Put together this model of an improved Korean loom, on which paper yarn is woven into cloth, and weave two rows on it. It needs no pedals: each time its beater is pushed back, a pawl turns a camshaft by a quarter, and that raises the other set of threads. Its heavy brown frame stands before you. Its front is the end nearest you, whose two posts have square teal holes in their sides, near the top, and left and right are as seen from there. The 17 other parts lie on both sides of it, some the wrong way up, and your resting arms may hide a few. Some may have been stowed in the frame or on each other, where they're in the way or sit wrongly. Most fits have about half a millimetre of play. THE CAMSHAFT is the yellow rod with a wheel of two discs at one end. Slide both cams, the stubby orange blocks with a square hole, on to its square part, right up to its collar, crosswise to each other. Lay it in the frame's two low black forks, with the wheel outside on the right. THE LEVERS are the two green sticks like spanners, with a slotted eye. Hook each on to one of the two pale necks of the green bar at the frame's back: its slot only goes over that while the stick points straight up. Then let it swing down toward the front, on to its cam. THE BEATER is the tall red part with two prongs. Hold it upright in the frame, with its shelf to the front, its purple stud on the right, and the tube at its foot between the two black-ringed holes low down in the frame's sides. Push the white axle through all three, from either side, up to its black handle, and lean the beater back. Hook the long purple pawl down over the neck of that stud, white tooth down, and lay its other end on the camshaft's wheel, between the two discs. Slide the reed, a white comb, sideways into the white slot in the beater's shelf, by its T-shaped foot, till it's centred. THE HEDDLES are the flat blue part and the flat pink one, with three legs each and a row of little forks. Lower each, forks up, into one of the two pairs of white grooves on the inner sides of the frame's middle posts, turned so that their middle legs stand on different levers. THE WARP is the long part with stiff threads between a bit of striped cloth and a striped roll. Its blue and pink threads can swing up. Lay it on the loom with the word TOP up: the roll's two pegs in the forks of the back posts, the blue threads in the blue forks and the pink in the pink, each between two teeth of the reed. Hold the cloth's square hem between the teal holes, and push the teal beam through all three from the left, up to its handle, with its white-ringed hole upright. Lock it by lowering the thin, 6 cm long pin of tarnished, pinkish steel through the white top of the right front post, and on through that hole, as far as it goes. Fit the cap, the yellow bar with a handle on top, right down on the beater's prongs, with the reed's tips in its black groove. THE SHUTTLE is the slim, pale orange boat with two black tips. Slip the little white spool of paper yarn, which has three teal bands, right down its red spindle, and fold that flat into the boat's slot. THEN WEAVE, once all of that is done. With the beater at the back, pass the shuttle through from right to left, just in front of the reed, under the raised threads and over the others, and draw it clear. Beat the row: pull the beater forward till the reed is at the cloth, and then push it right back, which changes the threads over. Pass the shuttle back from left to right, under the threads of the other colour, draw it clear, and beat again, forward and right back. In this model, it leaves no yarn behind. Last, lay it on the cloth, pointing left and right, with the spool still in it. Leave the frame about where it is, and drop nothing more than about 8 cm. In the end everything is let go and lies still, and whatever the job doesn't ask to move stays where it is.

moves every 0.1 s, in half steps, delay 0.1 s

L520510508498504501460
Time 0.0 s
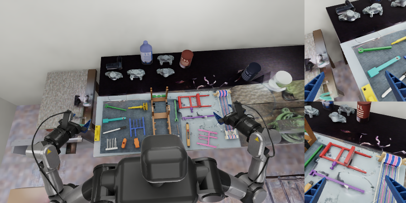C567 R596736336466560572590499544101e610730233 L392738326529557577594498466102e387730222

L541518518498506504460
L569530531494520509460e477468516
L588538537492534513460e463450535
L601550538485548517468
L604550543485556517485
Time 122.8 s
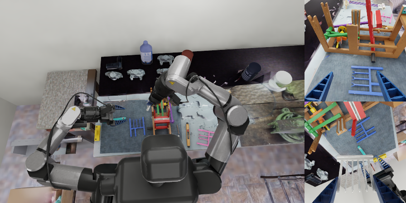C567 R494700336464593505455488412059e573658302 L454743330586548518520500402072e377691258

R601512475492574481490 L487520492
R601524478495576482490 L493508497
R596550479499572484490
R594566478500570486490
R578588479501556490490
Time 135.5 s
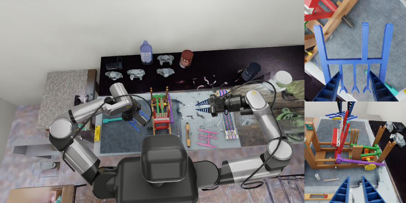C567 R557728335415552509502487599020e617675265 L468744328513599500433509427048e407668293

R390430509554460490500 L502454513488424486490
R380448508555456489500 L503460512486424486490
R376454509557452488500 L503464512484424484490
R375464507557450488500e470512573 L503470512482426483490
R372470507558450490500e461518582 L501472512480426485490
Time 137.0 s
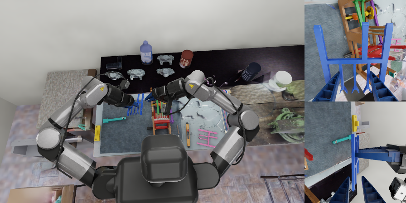C567 R487711340423564497436423498020e592679301 L471724335552586501586449495048e397666283

L499498510457436483490
L501500509457438483490
L501502509462444487490
L500506507465454487490
L501508504472466490490
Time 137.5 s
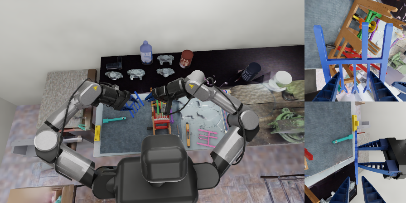C567 R487711340424564498436423497020e592679301 L471724337561579503565447555048e394667280

L499512506479474495490
L499504503492488498490
hold
L503496501
hold
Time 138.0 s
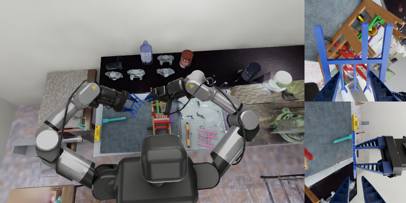C567 R487711340424564498436423497020e592679302 L471726338565576503550454573048e395664279

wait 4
R486512500
R470526498
R466530496
R471528496
R481518496
R491512497
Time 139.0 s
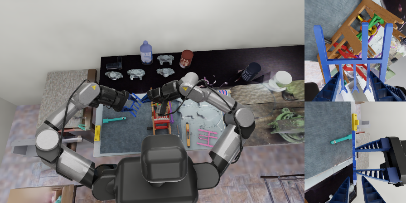C567 R481716340423564498436423497020e589680304 L471726338565576503551454573048e395664279

R496504498
hold
hold
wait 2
R500502500499500498480
R500500500499500498480
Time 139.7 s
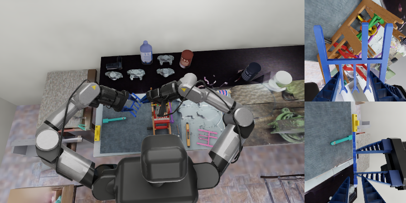C567 R480717340424564498436424497014e588681304 L471726338565576503551454573048e395664279

R500500500500500500492
R500498500500500500495
R500500500500500500495
R500500500500500500495
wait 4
L500502500500500500514
L500502500500500500512
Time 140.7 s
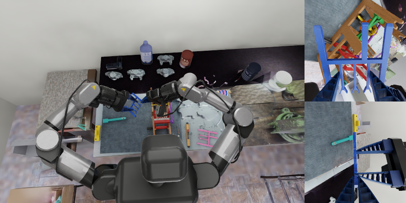C567 R480717340424565497435424498006e588681304 L471726338565576503551454573048e395664279

L500500500500500500510
hold
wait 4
L490488499
L480476499
L465458502
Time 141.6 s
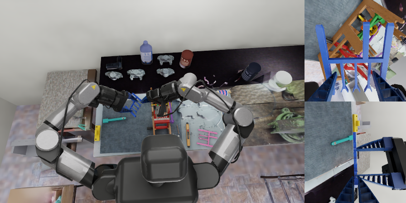C567 R480717340424565497435424498006e588681304 L470725337565576502551455573059e395664278

L457446500
R513490501489508498495 L463482496519516497500
R526478502477518498495 L476524490536532493500
R543476507463532496495 L480546485544542494500e464540479
R556484508452542494495 L482538488553548493500e467540479
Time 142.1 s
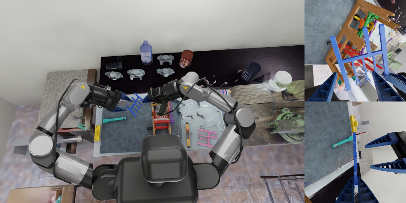C567 R484715340424565496435425513006e590679303 L462722336567574505561441554059e391666274

R566488509447548492495 L486532490558550493500
R570492508444552492495 L485534488556548494500
R572496510444552492495 L486530490557546495500
R572498510445552494495e526500478 L486528490560544496500
R570502508445554494495e526504478 L486528490561544498500
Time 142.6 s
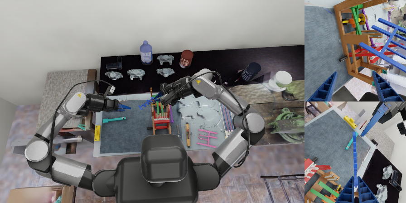C567 R500712341427568496451452573006e596674297 L459730333574566510567427484059e385673268

R569506506445554494495 L486530490561542498500
R562508506452546494495 L486530490561542498500
R555510506459540494495 L485530488562540499500
R539514505469530497495 L484532491563538501500
R529518504479522497495 L483534490563536501500
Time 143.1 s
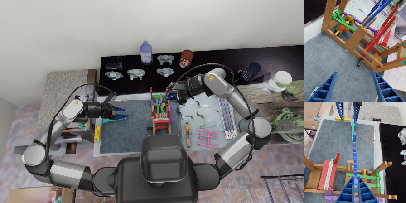C567 R515714343429571496487492599006e601674292 L456737331581557515545457422059e381677263

R516512502489512498495 L485532488553530500500e488522479
R507504500 L485532488546524500500e489522481
L483532490534518501500
L483532490523510502500
L489516495513504501500
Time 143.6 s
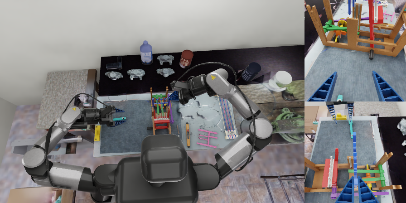C567 R518715344430571496494499600006e602674291 L453744329584551518524495403059e379681259

L496506498
hold
hold
R500504500
R500504500
R500506500
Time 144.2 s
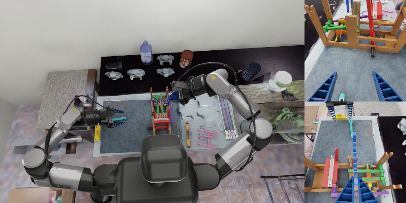C567 R518716343430571496494500600006e602674291 L452747328584550519522500403059e379681258

R500508500
R498510501
R499510503
R501510502
R500512500
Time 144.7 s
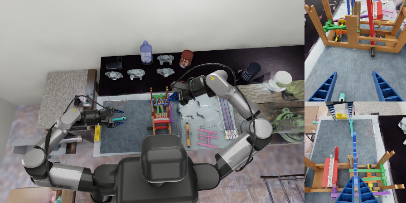C567 R518718343430571496494500600006e602675291 L452747328584550520522500403059e379681258

R499510503
R499506503
hold
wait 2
R498520501
R500538500
